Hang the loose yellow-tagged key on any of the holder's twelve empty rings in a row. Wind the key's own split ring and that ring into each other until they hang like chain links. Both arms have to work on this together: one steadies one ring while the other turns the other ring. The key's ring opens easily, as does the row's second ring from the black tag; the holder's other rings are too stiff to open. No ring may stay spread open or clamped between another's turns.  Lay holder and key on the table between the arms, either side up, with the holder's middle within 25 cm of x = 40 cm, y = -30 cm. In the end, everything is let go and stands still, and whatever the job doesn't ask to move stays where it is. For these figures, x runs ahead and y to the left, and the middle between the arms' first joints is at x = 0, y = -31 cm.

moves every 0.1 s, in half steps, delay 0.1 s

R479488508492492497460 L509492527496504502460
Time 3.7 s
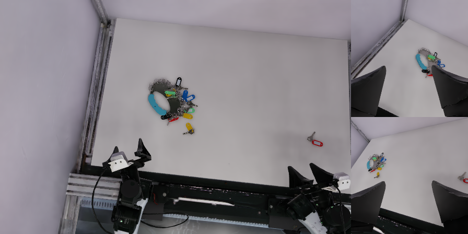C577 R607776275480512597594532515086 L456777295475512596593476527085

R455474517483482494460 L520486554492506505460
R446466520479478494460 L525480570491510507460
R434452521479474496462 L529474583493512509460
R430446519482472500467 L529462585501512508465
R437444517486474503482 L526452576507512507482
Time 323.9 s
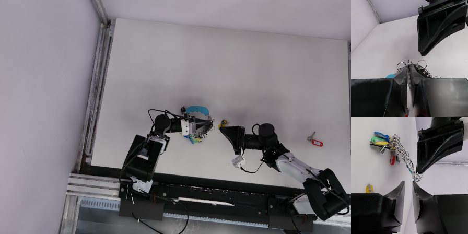C577 R542811312405528513475405520010 L532808319600498508508527404001

R500494502
R500494502
R500494502
R500494502
R500494502
R500494502
R500494502
R494494503
R490492503
R484492506
R477492506
R475496509
R475502511
R483510512498506498500
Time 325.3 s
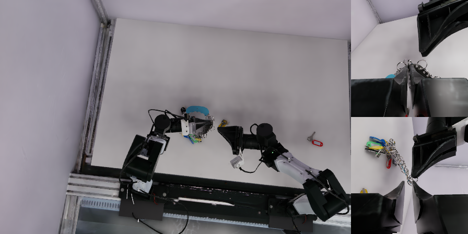C577 R539808311404526511476405518010 L532808319600498508508527404001

R485516514498506498500
R485518514498506498500
R486516516498506498500
R486512516500506498500
R486510516500508500500
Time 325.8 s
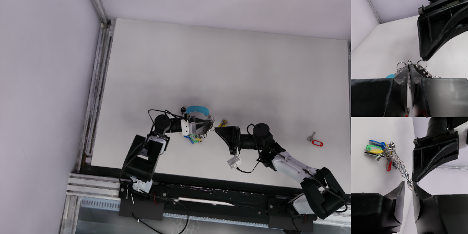C577 R537809311404527510475405519010 L532808319600498508508527404001

R488510515500508500500
R491512515500506500500
R495510515500506498500
R495510515502506498500
R495510515500506498500
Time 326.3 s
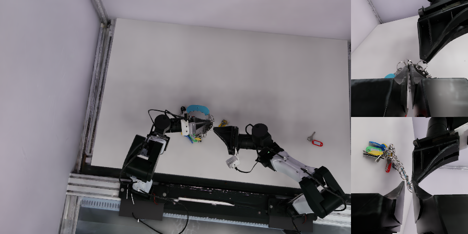C577 R536809311404527510475405519010 L532808319600498508508527404001

R495510515500506498500
R497508512
R499506510
R501502508
hold
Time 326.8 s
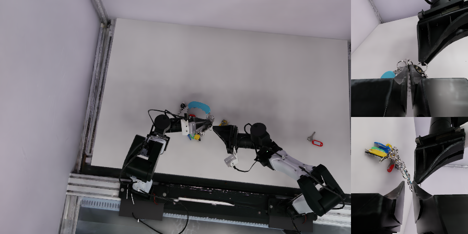C577 R535811313405528513475405520010 L532808319600498509509527404001

hold
hold
hold
hold
hold
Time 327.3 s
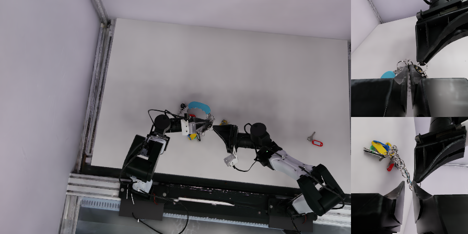C577 R535811313405528513475405520010 L532808319600498509509527404001

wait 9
R500500498
R500502498
R500502496
R500504496
R500504496
R500504496
R500504496
R500504496
R502504498
R502504496
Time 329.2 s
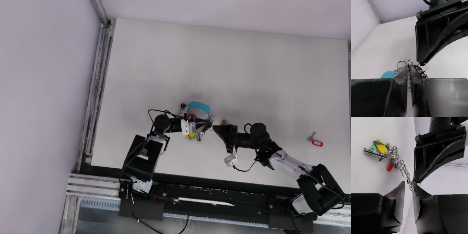C577 R535811313405528513475405520010 L532808319600498509509527404001

R502504496
R502504496
R502504498
R502504498
R502504498
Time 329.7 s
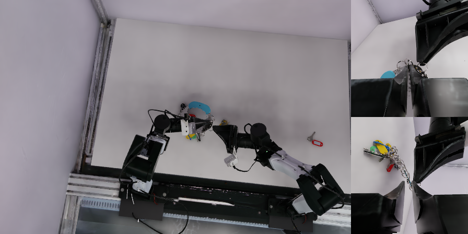C577 R535811313405527513475405519010 L532808319600498508508528404001

R502504498
R502504500
R502504500
R502504500
R502504500
R502504500
R502504500
hold
R502504500
hold
R502504500
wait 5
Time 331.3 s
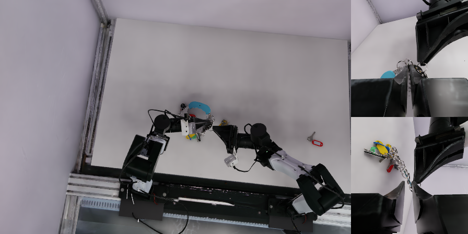C577 R535811313405527512475405519010 L532808319600498508508528404001

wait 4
R496500500
R494502503
R492502503
R490504503
R490502503
R492498505
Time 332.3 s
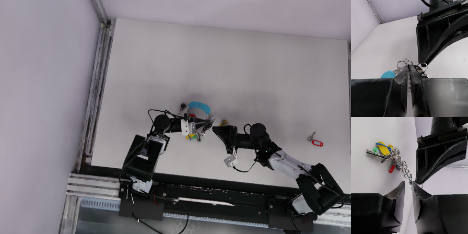C577 R535812312405528511474405520010 L532808319600498508508528404001

R495494507
R495494509
R495494509
R495492507
R497492506
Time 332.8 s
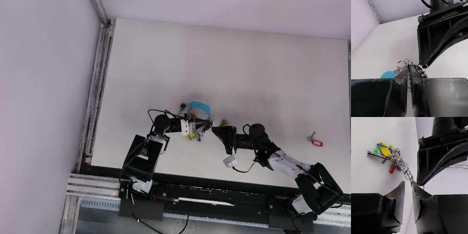C577 R534813312405528512474405520010 L532808319600498508509528404001

R497492506
R497492506
R496492504
R498492504
R498492502
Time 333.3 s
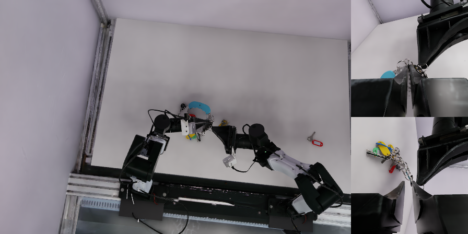C577 R534812313405528513474405520010 L532808319600498508509528404001

R498496500
hold
hold
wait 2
R500498500502500500491
R500496500502500502491
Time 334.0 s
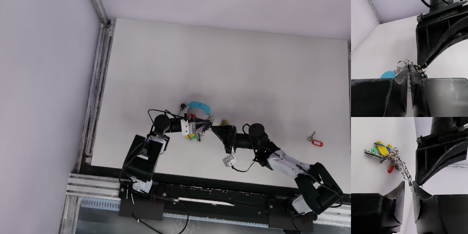C577 R534812313405528513475405520007 L532808319600498508509528404001

hold
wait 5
R500496500494502503499
R500494500486502503499
R500494500477504506499
R500492502469504509499
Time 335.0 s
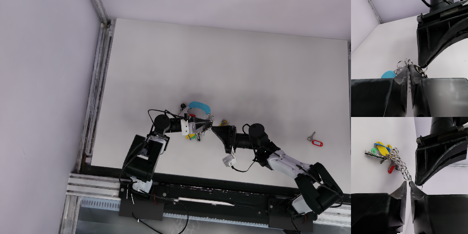C577 R534812313405527513476405522002 L532808319600498508509527404001

R500490502461506510499
R498490502455506511499
R498488502451506511499
R498486504447508514499
R501486506445508514499
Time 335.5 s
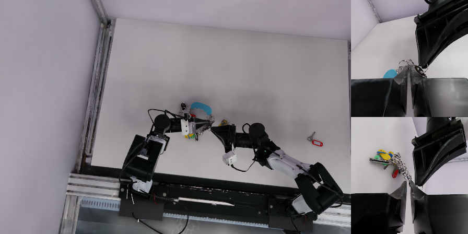C577 R533811312404524511482410540002 L532809319600498508508526404002

R503488508443508514499
R505488510441508514499
R505492512439510512499
R505494512439510512499
R507496513439512510499
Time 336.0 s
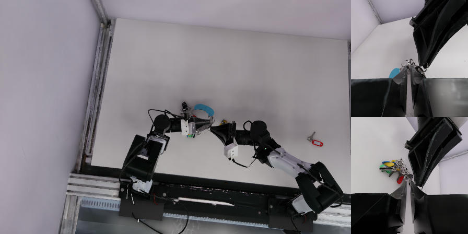C577 R532808313402518508492425566002 L532808319600497508509528404003

R507500513439512510499 L498504498
R507502513439512508499 L498504498
R509504513441510508499 L498506498
R509506513442510506499 L500506496
R511510513446510506499 L500506496
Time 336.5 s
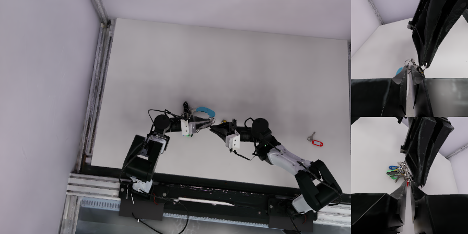C577 R532806313401514507498442582003 L532807320600497509510529405003

R511512513450510503498 L500506496
R511514513460510502498 L500508496
R511514511470508499498 L500508496
R513516511476508497498 L499506494
R513518511479506496498 L500506496
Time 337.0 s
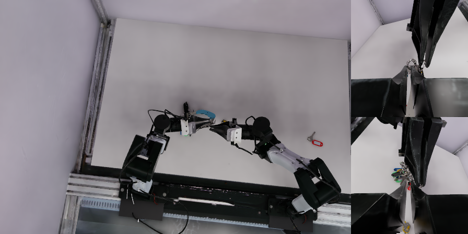C577 R532805314401510508502456590003 L532807320600497509510529405003

R511518511483506496498 L500506496
R511518511485506495498 L500504496
R511516511487506495498 L500504496
R509516509491504495498 L502502496
R504514500493502495498
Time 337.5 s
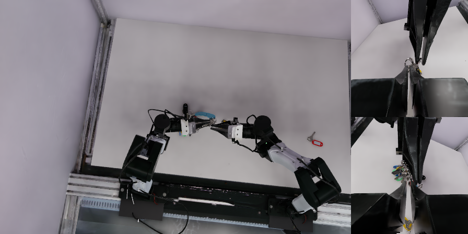C577 R533806316401511510505462592003 L532808319600498508508528404000

R500512496
R499512494
R499512494
R499510494
R499510494
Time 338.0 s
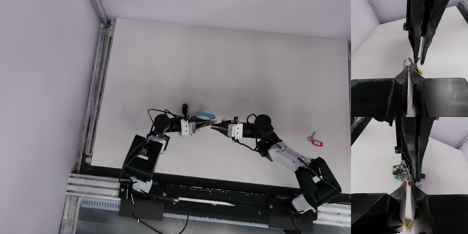C577 R533806316401512510505462593003 L532808319600498508508528404000

R499510494
R502510496
R502510496
R502510496
R502508498
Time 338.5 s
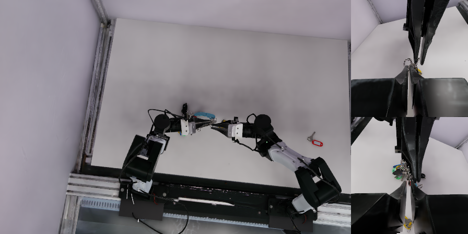C577 R533806316401512509504462592003 L532808319600498508508528404000

R502508498
R502506498
R502506498
R502506498
R502506498
R502506498
R502506498 L488496503496498502514
R502506498 L474492505494494505506
R502506498 L460486506488490505505
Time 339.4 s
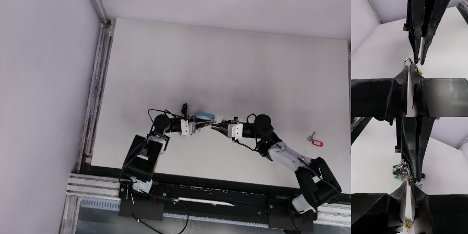C577 R533806316401512509504462592003 L531808320599498510510527404009

R502504500 L452482503485488508500
R502504498 L442476506483486510500
R502504498 L438480504481484512500
R502504498 L436484499477484512500
R502504498 L437490492473484513500
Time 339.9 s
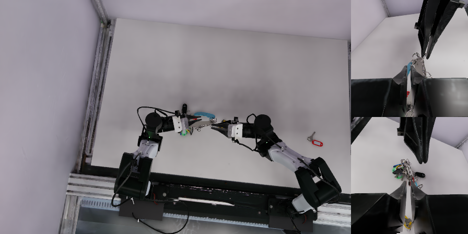C577 R533806316401512510504462592003 L521801322598502521520521404003

R500504498 L438492486471484513500
R500504498 L440490484471484513500
R500504498 L446484481473484513500
R500504498 L452480481477486512500
R500504498 L464484484481490510500
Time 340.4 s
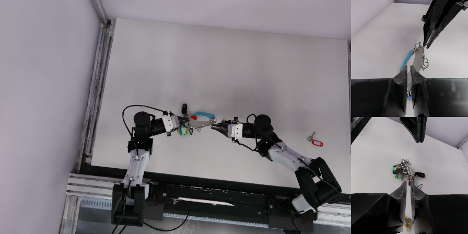C577 R533806316401512510505462592003 L510799320594512532531509405003

L470488485485492508500
L473490489487492507500
L475484491491492507500
L477476494497492506500
L479472494499494506500
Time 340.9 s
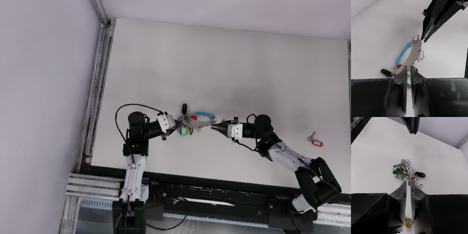C577 R533806316401512510505462592003 L505798316591520536537498407003

L481476496499494506500
L479474496501494506500
L481474496501496506500
L486476497504498504500
L492476501506500503500
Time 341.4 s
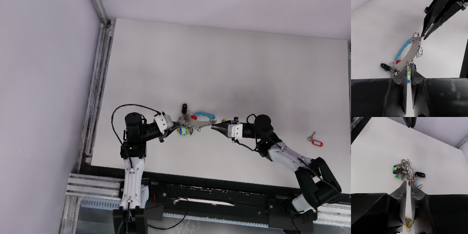C577 R534806316401513510504462592003 L502797315589523538540495409003

L494480503506500503500
L496478504508500503500
L496476504510500503500
L497474506510502501500
L496476504510502501500
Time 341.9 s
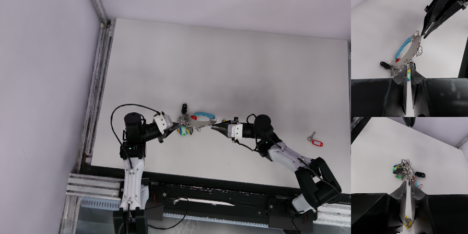C577 R534806316401513510504462592003 L502796314589524539541496409003

L498484504506502501500
L500494500
hold
hold
hold
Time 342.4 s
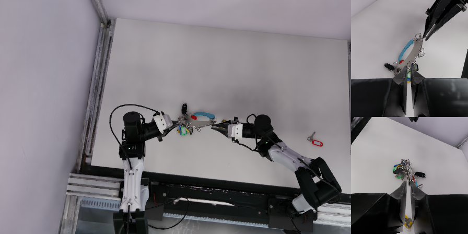C577 R534806316401513510504462592003 L501794315589524540541499409003

hold
hold
R500496500496500500498
R500490502494500503498
R498482504492500503498
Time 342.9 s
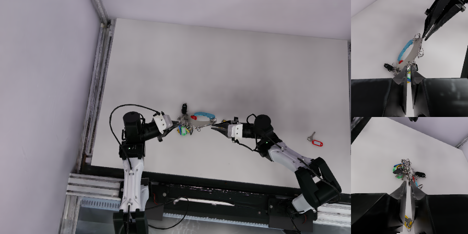C577 R534806316401513510505462592003 L501794315589523539540499408003

R499476506488500505498
R497468508486500505498
R495462511485500508498
R491456511485500508498
R489452509485498510498
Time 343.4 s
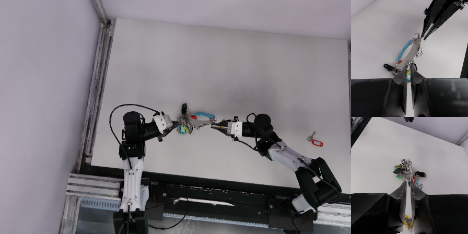C577 R533805317402513512508468595003 L501794315589523539540499408003

R487448509485498512498
R487444509487496513498
R485442512487496513498
R483440512489496513498
R481438514491496515498
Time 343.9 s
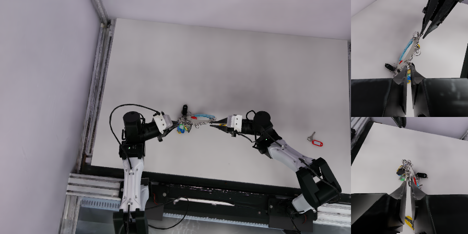C577 R532803318402512513511482598003 L501794315589523539540499408003

R480438516494496517498
R478436518498496516498
R476434519500496516498
R476432519502496518498
R474432519504496518498
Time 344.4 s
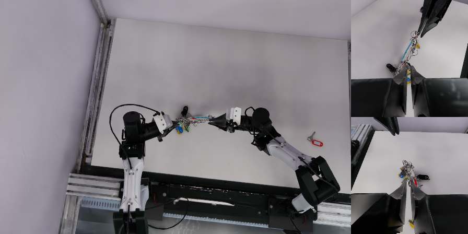C577 R530801320402511515514494599003 L501794315589523539540499408003

R472430517506494517498
R469430515508494517498
R473432513514492517498
R473432511516492516498
R471430511516492518498
